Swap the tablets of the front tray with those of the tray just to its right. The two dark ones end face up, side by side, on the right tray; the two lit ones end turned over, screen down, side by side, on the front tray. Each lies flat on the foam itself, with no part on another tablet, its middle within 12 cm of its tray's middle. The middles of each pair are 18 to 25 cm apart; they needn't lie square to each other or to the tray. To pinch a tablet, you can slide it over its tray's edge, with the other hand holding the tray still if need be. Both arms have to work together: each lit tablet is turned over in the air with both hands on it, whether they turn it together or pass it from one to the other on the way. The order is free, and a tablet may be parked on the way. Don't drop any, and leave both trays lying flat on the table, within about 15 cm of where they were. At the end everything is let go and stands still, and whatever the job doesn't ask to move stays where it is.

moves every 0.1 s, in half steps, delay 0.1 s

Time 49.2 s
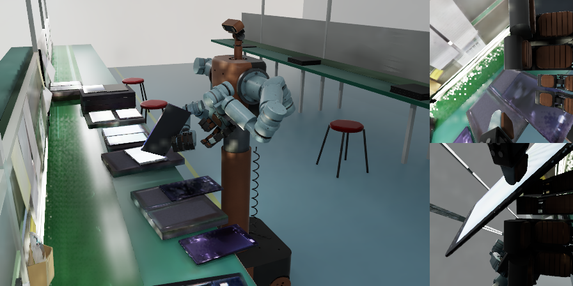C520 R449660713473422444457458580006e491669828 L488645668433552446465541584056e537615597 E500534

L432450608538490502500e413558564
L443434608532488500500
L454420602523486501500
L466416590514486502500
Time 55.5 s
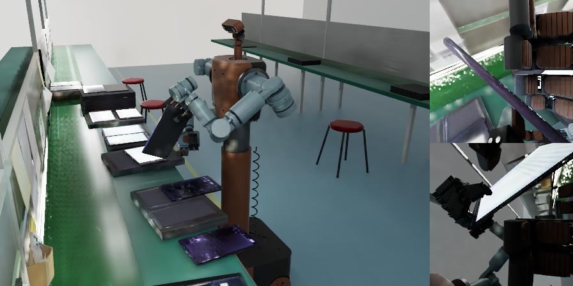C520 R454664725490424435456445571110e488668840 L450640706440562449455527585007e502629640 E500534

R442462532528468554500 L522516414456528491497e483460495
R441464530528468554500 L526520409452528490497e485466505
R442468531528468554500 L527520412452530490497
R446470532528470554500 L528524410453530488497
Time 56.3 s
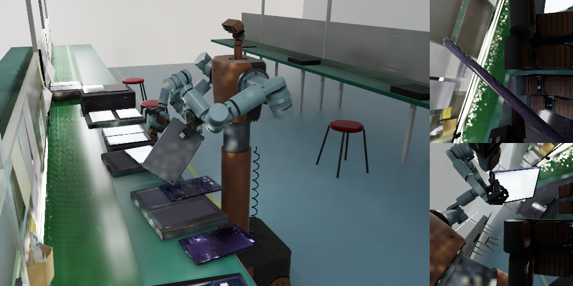C520 R433652740571484431500403523111e440648841 L465652668421529446495584553007e501621634 E500534

R453494537529470552500 L572572438449530508497
R457504539528470554500 L574572439451530508497
R458526539530470555500 L575572442451530508497
R464544537530470553500 L577574443449530508497
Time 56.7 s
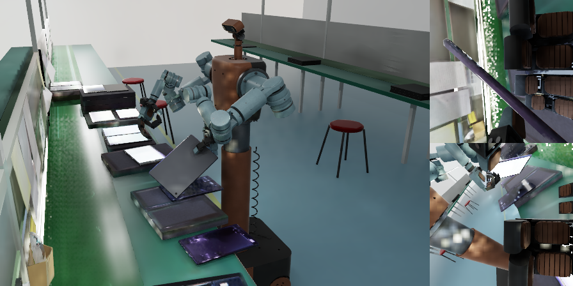C520 R423655748582531452537407505111e432638843 L480667656409505460497598519007e508630628 E500534

R465554538529470552500e505506515 L577574443449530508497e532528480
R464558542529468552500e513518520 L576572444451532508497e529526486
R465564544529470551500 L574570444449532508497
R462566547529470552500 L578572445450530506497
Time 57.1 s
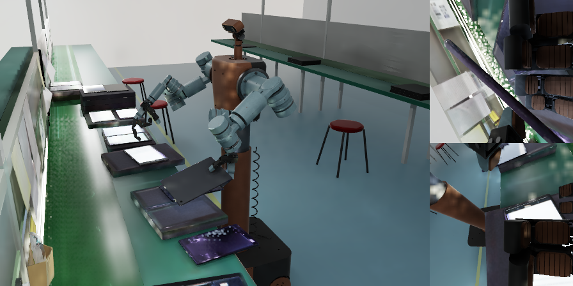C520 R415667757569570482571430500111e433638848 L496683643402487483490598482007e516638626 E500534

R463560543526472547500 L573566454457528504497
R464556542526474543500 L565560457459526505497
R477536530517484526500 L542540471473516504497
R491518516507494509500 L522518487488508502497
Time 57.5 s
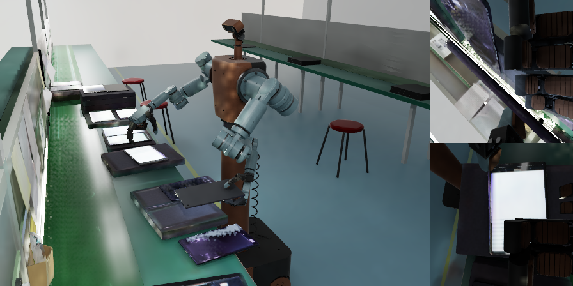C520 R409678764546589508589454506111e435639855 L509695634402482505482589458007e523647627 E500534

R496506505 L507504494e493500508
R499504504 Le489496506
R500500500
hold
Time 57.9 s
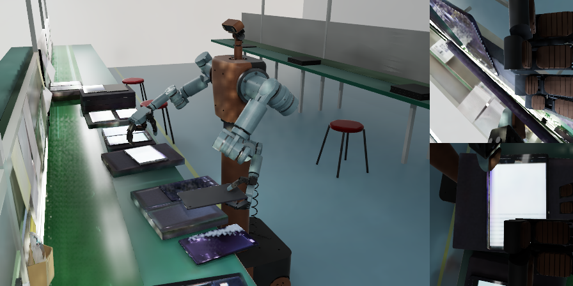C520 R408678765544589509589455507111e435639856 L510696633402482507481588457007e524649628 E500534

hold
R494506498 L499504497500496500497
R489510496 L497506497500494500497
R469536485 L492518493503484499497
R451560476 L490532487504474500497
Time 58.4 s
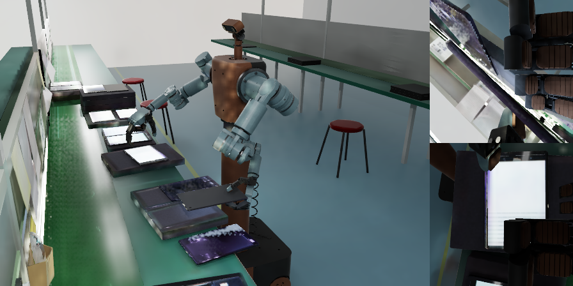C520 R405682764544589509589455507112e435640856 L509698633402482501484589457007e524649629 E500534

R466572484 L488536487502480501497
R484576491 L487540488502490501497
R506558507 L492526493
R524536514 L499512497
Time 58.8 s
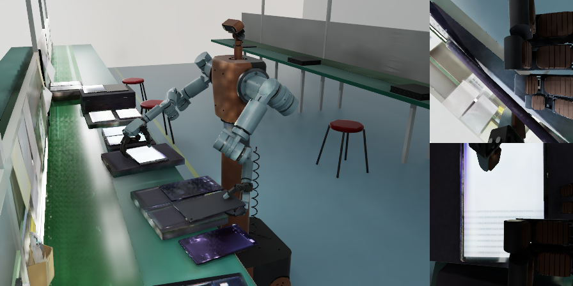C520 R400696762543590509590456506112e438643855 L507705630402482491487589456007e524649629 E500534

R541518521
R554510526
R558506528
R561504531501500498495
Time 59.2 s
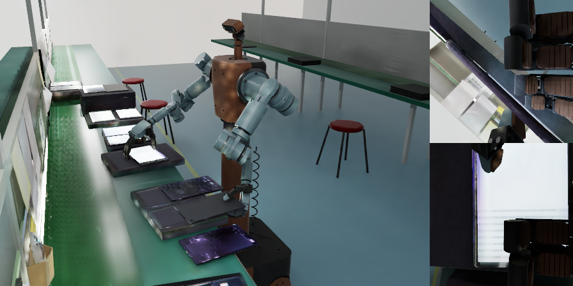C520 R410698766543590508590457506126e443647859 L507706630402481490487589456007e525649629 E500534

R561504531501500498494
R561504531500500500493
R561504531500500500493
R561504531501500498504
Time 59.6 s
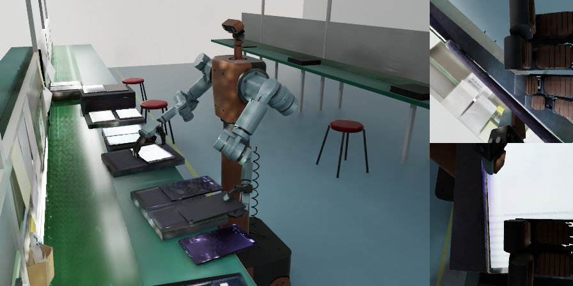C520 R422698772543590508590457506126e448650865 L507706630402481490487589456007e525649629 E500534

R561504531
R561504531501500498490
R555504529
R550504525
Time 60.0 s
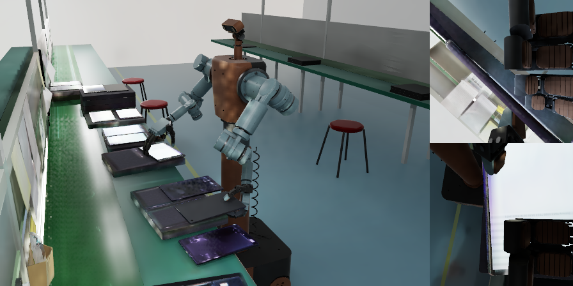C520 R434698778543590508590456507126e454652869 L507706630402481490488589456007e525649629 E500534

R533502515
R516502509
R506502502
Le491496505
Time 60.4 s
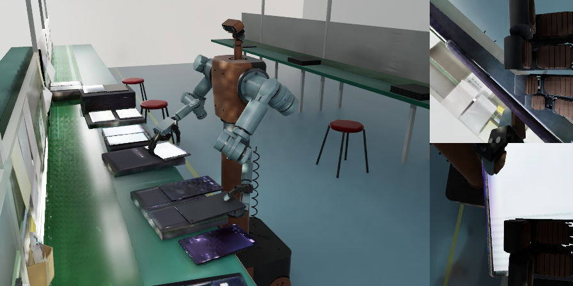C520 R439698780544590508589456507126e457652871 L507706630402481490488589456007e525649629 E500534

Le491496505
R502500501500500500504
hold
R502502501500500500490
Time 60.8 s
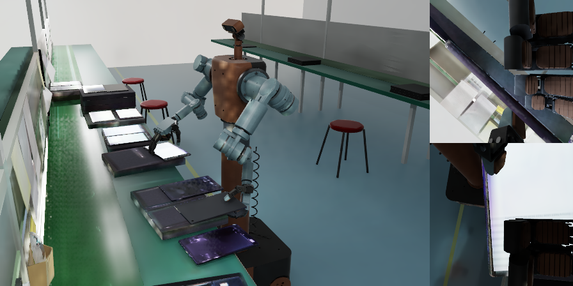C520 R439698780544590508590456507126e457652871 L508706630402482490488589456007e524649629 E500534

hold
R500500500503500499504
hold
Re507502503
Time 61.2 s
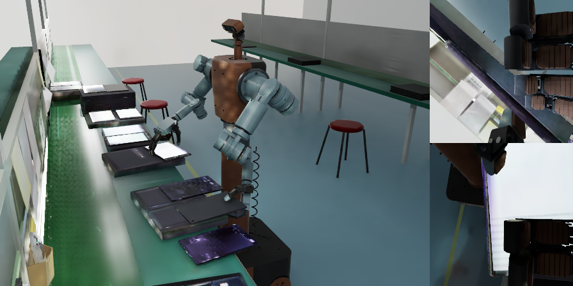C520 R439698780544589509589456507125e457653871 L508706630402482490488589456007e524649629 E500534

Re508502506
hold
hold
hold
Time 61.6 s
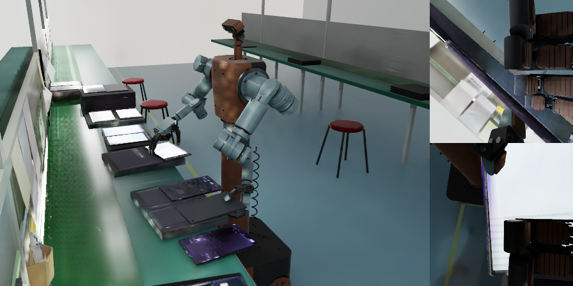C520 R439698780544589509589456507125e457653871 L508706630402482490488589456007e524649629 E500534

R503502503 L500500500500498500540
R505502504 L500500500500500500540
R511502505 L507498503500500500522
R518502509 L516500504
R514502508 L550500514
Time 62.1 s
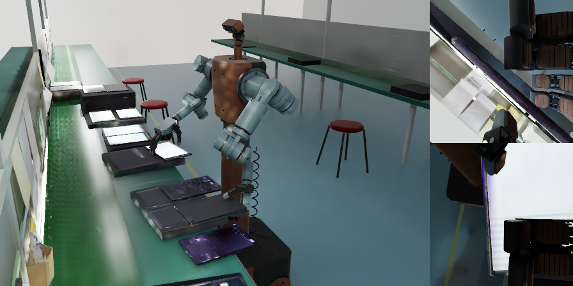C520 R441698781544590508590456507125e458653871 L509706630402481489488589456040e526651630 E500534

R508502506 L586500527
R504502502 L590498539502508501500
Re513504505 L581490544504512506500
Re515504506 L539478546507520514500
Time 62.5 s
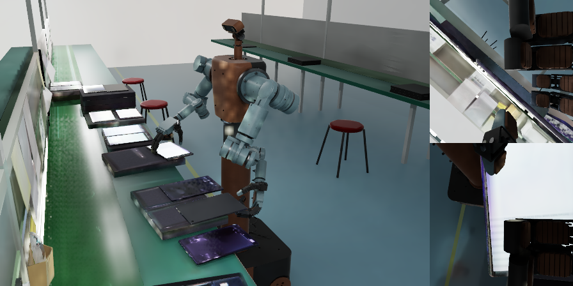C520 R442698782544590509589456507125e460654872 L526704637403477492483589457043e532657635 E500534

L498468547510530519500
L466476519507520514500
L449490492504510506500
L439494475
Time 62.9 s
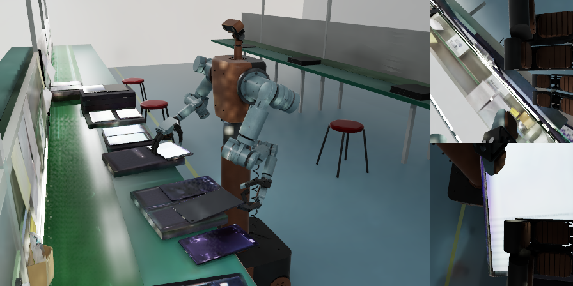C520 R442698782544590509589456507124e461654872 L521700642405468505468589466042e531657637 E500534

L436498467
L438498468
L441496469
Re513504505 L472496478
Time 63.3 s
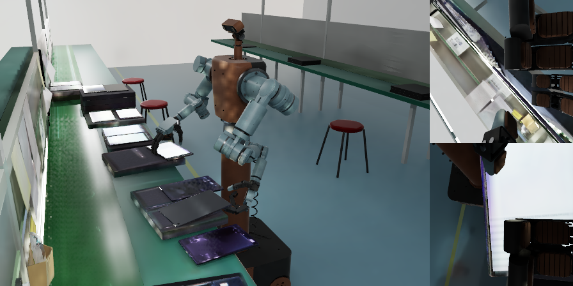C520 R442698782544590509589456507124e461654872 L508700636405468506468589466042e525651631 E500534

Re515504506 L501498487
L543500496
L576500499
L559504503
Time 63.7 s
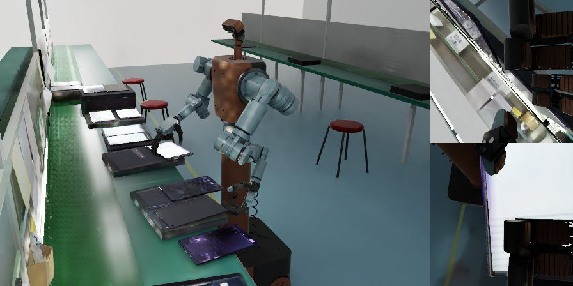C520 R442698782544590509589456507124e463655873 L516699634406467506467588466042e526651629 E500534

L532504502
L513500501
hold
hold
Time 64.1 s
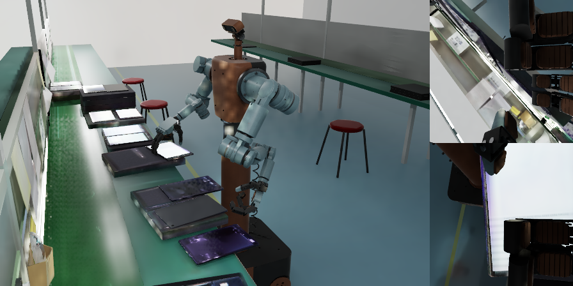C520 R442698782544590509589456507124e463655873 L519699634406467506467588466042e529654630 E500534

hold
R498498499
R494496498
R483478493
R475460488
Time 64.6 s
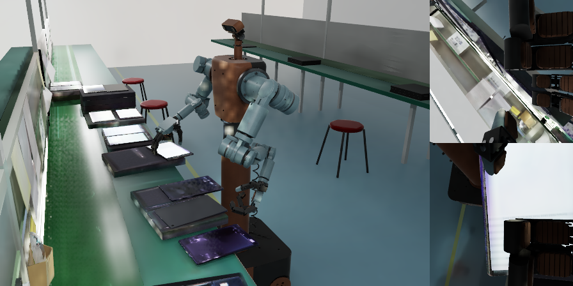C520 R440696782544589510589455506120e462656871 L519699634406467506467588466042e529654630 E500534

R481440509495516511500
R491422533493530523505
R503432566492550536500e583542478
R509440590487566547500e606544479
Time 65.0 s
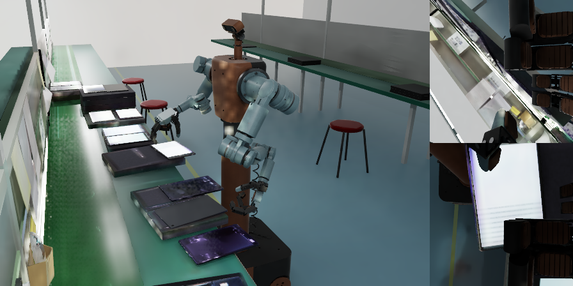C520 R436681790527596497595473485113e468659867 L519699634406467506467588466042e529654630 E500534

R520452595488568545500
R518452594488568545500
R527474561470562527500
R539498527452554511500
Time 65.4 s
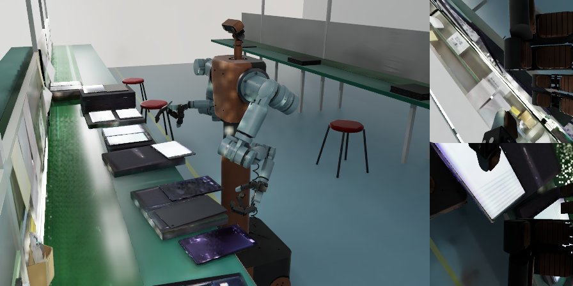C520 R440672808491597477580493441113e487666861 L519699634406467506467588466042e529654630 E500534

R549516503438548499500e604506467
R557530482425540489500e619494479
R563536483424540484500
R560534481424540484500
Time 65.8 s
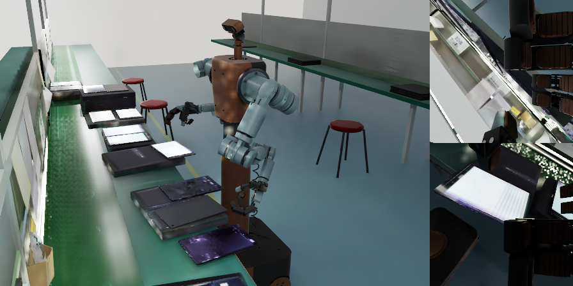C520 R451676806479572433556453432113e506665855 L519699634406467506467588466042e529654630 E500534

R560534479424538486500e602466498
R560534479424538486500e608452510
R560538481427538483500
R555538481429536484500
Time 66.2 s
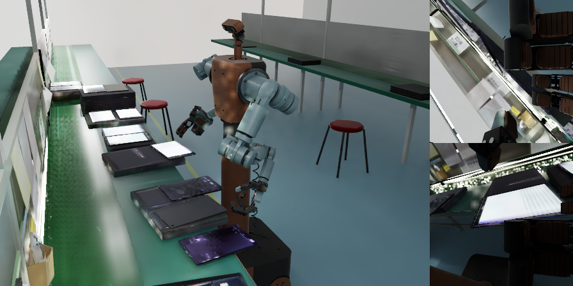C520 R463683801459525412533414460113e523659855 L519699634406467506467588466042e529654630 E500534

R526560483446528489500
R499582482466522493500
R474590483482516497500
R463594485491512496500
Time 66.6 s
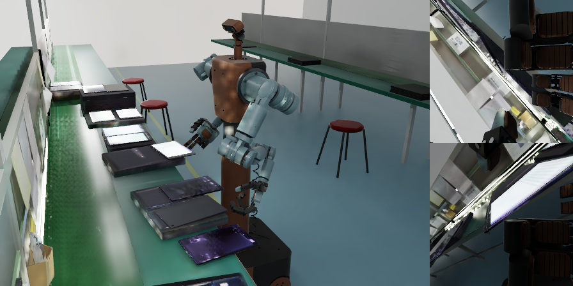C520 R464699797444501417522404483113e526657857 L519699634406467506467588466042e529654630 E500534

R473560491496508498500
R487526495
R494510498
hold
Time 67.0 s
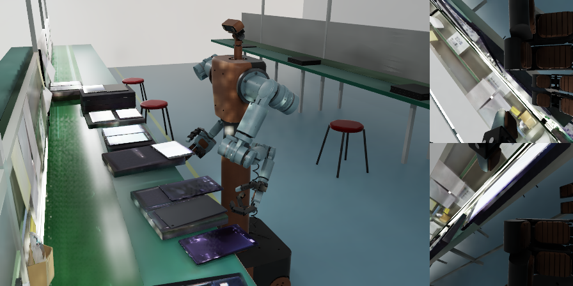C520 R460707796441500419521403484113e523660854 L519699634406467506467588466042e529654630 E500534

hold
hold
R491500496498500499460
R483500495498500499460
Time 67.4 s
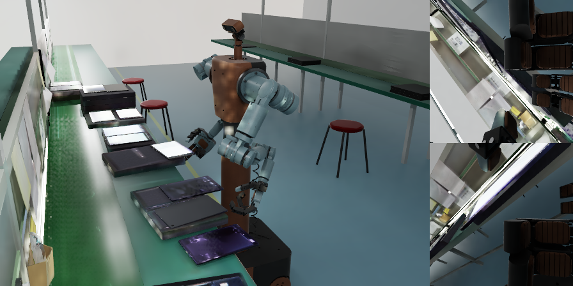C520 R460707796441501419520403484077e522661854 L519699634406467506467588466042e529654630 E500534

R455498488500496500461
R430498480500492500467
R446498485
R471498492
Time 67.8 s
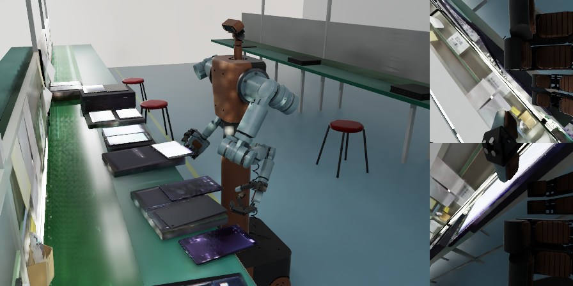C520 R449707793444500417521403485034e517663852 L519699634406467506467588466042e529654630 E500534

R489498495
R496498498
hold
hold
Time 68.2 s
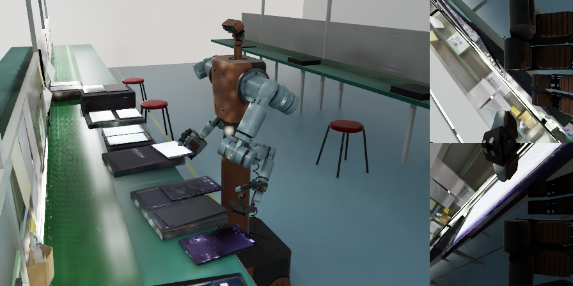C520 R448707792444500417521403485034e516664852 L519699634406467506467588466042e529654630 E500534

R500500500500498500465
R500500500500498500465
hold
hold
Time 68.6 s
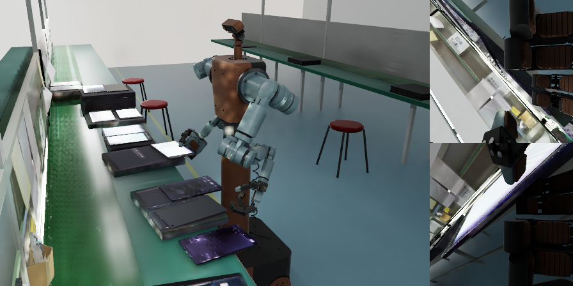C520 R448708792444501417521403485006e516664852 L519699634406467506467588466042e529654630 E500534

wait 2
R502496501 L500494500
R502492501 L500488500500498500500
R506470500498500499498 L498452504504494502500
R511448500494500498498 L499416508506490502500
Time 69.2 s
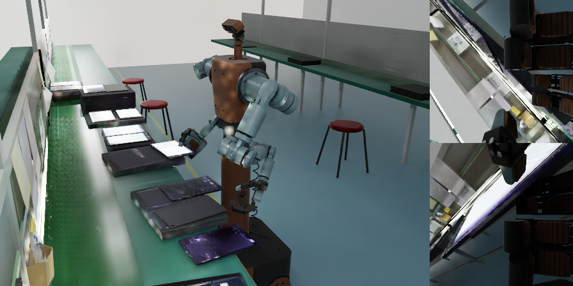C520 R448705793445501417521403485007e516664851 L520694634406467504468588466042e527653632 E500534

R503442467474502489498 L478418528506490502500
R490442433457500483498 L460430546504490502500
R480442406444500477498 L436450567500492500500
R475442393437500474498 L413466586496498498500
